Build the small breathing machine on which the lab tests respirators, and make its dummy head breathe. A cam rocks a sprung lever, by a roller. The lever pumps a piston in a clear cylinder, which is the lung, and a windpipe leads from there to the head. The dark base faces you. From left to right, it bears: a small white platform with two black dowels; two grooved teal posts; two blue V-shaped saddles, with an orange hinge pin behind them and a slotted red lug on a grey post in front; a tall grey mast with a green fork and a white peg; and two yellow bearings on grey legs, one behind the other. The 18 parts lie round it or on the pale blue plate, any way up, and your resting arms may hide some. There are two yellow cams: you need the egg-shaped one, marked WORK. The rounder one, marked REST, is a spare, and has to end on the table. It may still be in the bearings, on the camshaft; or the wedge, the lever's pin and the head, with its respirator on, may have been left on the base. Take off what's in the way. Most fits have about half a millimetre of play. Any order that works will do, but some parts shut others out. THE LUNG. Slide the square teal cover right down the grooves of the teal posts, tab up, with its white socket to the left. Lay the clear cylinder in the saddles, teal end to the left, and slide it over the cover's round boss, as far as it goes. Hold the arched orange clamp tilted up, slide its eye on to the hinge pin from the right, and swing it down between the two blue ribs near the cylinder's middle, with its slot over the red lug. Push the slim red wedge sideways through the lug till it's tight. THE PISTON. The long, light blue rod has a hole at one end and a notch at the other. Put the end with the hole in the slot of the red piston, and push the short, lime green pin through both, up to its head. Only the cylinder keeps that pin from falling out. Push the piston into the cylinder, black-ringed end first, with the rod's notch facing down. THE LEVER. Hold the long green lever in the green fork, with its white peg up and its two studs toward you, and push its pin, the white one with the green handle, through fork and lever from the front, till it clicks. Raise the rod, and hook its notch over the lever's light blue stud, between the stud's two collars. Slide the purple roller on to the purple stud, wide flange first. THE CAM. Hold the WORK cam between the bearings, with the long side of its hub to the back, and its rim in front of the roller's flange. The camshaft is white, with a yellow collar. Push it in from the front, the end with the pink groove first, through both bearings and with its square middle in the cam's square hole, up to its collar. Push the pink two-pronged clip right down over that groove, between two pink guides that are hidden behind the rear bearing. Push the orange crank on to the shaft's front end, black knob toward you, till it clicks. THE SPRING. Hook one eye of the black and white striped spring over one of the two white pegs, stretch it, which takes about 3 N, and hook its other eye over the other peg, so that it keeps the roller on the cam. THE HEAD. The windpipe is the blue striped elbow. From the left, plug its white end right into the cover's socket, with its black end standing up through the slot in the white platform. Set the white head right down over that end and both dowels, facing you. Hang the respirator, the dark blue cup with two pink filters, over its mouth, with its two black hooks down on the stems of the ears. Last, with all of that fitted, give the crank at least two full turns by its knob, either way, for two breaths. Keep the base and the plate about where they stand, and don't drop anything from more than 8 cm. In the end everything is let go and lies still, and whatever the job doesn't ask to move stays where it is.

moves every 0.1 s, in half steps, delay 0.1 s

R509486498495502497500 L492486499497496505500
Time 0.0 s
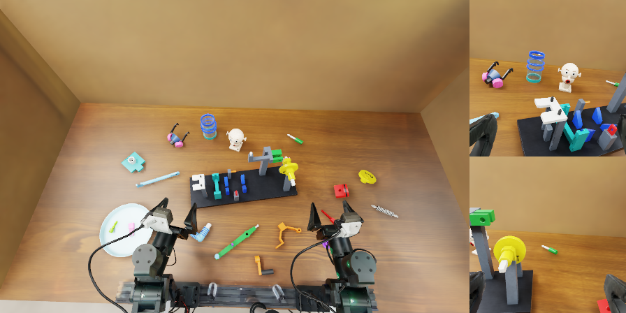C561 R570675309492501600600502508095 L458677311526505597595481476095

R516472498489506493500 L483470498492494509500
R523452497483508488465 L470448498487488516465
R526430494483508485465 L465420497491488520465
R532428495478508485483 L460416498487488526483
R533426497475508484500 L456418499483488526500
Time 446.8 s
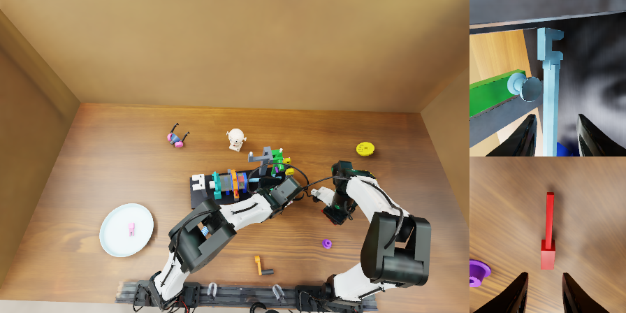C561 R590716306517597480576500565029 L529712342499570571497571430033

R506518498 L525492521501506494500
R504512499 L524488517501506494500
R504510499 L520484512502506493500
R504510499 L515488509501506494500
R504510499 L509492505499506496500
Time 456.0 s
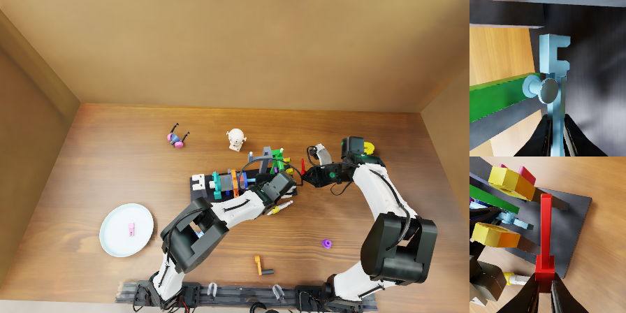C561 R560696339445580526581542541011 L528711344507573568499568427011

L482510504502496509490
L485514504502496509490
L484514505502496509490
L490512503501498507490
L496510501502500506490
L497510500502500506490
L496510501502500506490
L494510502502500506490
L494510502502498506490
L494510502502498506490
L494510502502498506490
L494508502502498506490
L494508502502498506490
L494508502502500506490
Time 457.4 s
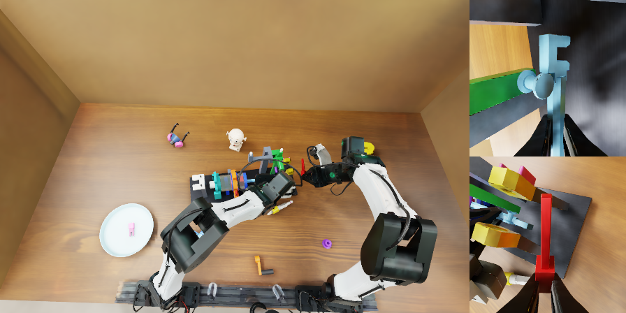C561 R560696339445580526581542541011 L527711344506573568499569427011

L496506501
L500504500
hold
hold
hold
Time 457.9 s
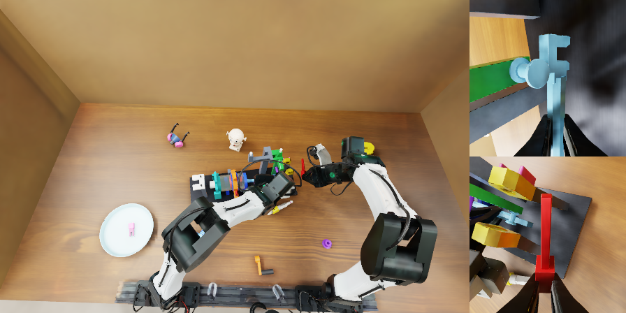C561 R560696339445580526581542541011 L526712344504572569498569428011

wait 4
L491484502502498496490
L481466505505496496490
L480468503503496495490
L481466502503498495490
L484468502504498492490
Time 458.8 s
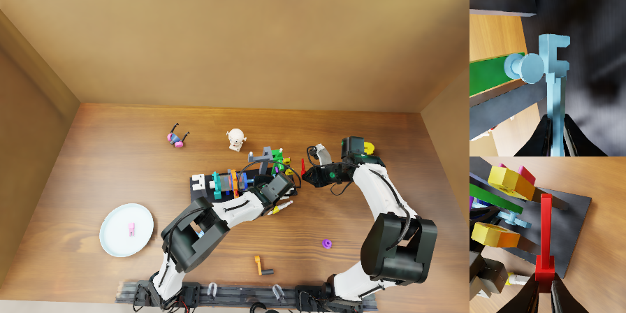C561 R560696339446580526581542541011 L526712344504572569496569428011

L482470504502496493490
L481470505502496493490
L481470505502496493490
L480480503501496494490
L485486504501496494490
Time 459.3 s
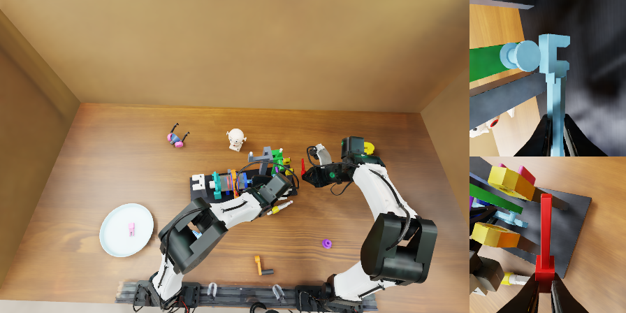C561 R560696339446580526581542541011 L524712343504572569495570428011

L487492503499496496490
L487496503
L485500504498496497490
L491498502
L497496500496498495490
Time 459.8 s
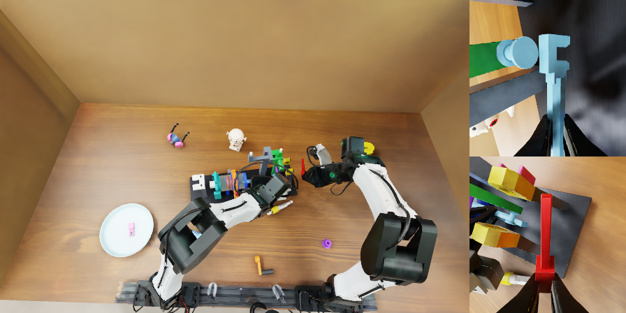C561 R560696339446580526581542541011 L523713343504572570495570428011

L499496498
L497496500
L497496500
L497496500
L497496500
L496496501
L499496498
L497496500
L498494501
L501494502
L503494500
L504496499
L504496499
L504496499
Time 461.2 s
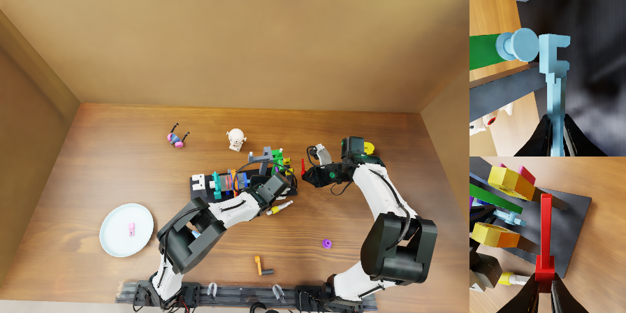C561 R560696339446580526581542541011 L523713343504573569496569428011

L504496499
L493482501505498496490
L481466505506496495490
L480470503506498498490
L478478502506500501490
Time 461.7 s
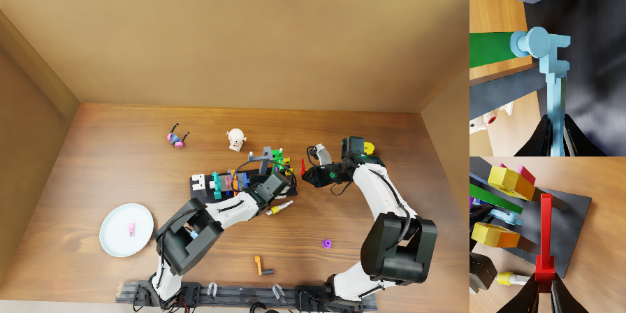C561 R560696339446580526581542541011 L523711343508573568501568427011

L476486501508500507490
L474486503509498508490
L477486503509498508490
L477486503509498508490
L477494503507498509490
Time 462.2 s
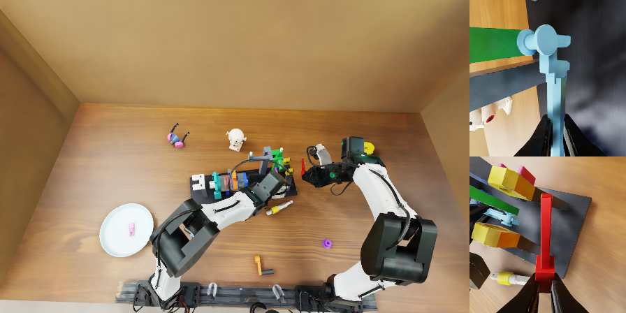C561 R560696339446580526581542541011 L521711343508573567501567426011

L477502503506498511490
L477508503504498512490
L477512503506500513490
L477516503504500515490
L483514501504500512490
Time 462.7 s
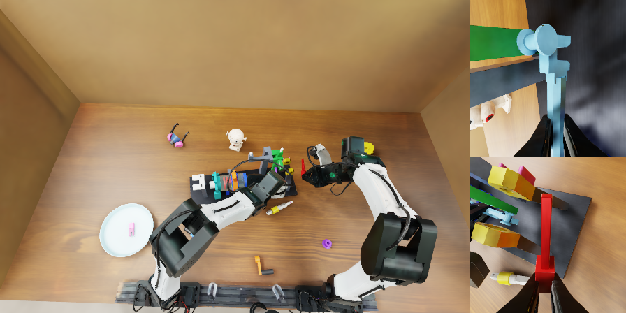C561 R560696339446580526581542541011 L521711343508573567501568426011

L489512499504502512490
L490512497504502512490
L489512499504502512490
L486512501504502512490
L487512500504502512490
L487512500504502512490
L486512501504502512490
L487512500504500512490
L490510500503500510490
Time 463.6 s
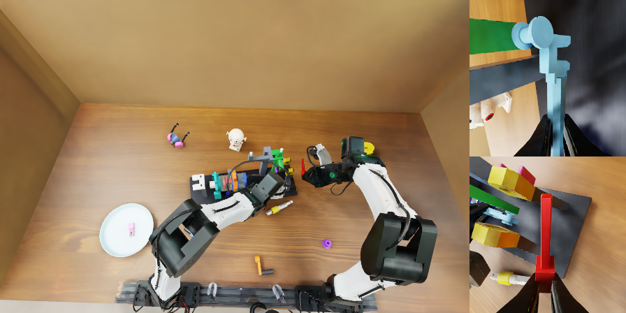C561 R560696339446580526581542541011 L520711343507573568500568427011

L496506501501500507490
L497506500
L500506500
L502504499
hold
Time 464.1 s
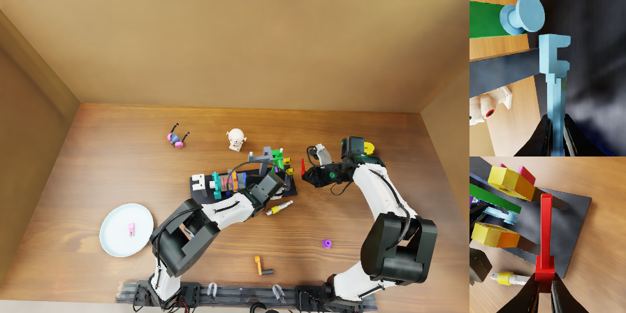C561 R560696339446580526581542541011 L519712343504572569498569428011

hold
hold
L504500502
L504500502
L504498502
L504498502
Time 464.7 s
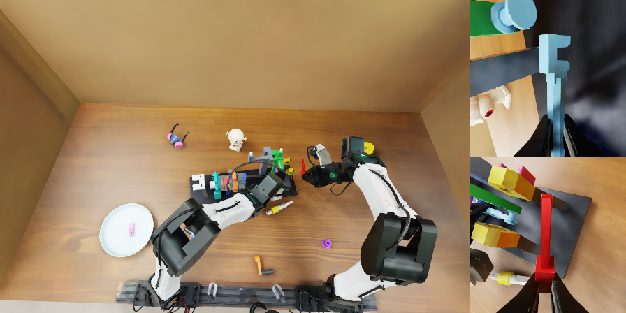C561 R560696339446580526581542541011 L519713343504573569497569427011

L504498502
L501480504504498492490
L498462507506494485490
L497460505505494483490
L497460505506494482490
L497460505505494481490
L497462502505494481490
L497462502505494481490
L496462501505494481490
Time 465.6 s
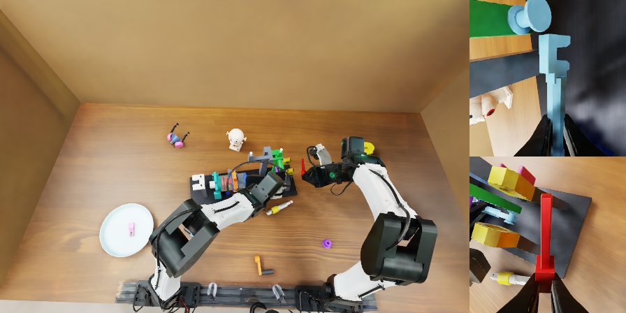C561 R560696339446580526581542541011 L519711343505572569501569428011

L496462501505494481490
L496462501505496481490
L493462501505496481490
L494462499504496482490
L494462499504496482490
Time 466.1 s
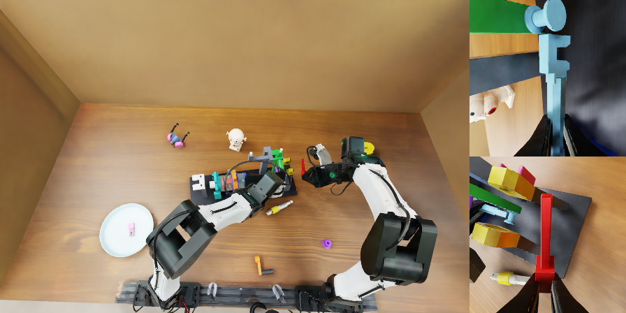C561 R560696339446580526581542541011 L519710344508571570505570429011

L494462499506496482490
L494462499506498482490
L494464499506498482490
L494464499504498482490
L494464499504498482490
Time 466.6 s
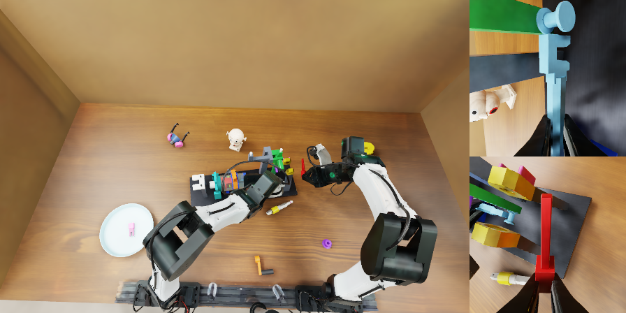C561 R560696339446580526581542541011 L519709344511570571509570429011

L494464499504498482490
L494464499505498481490
L494464499505498481490
L494464499504498482490
L494464499504498482490
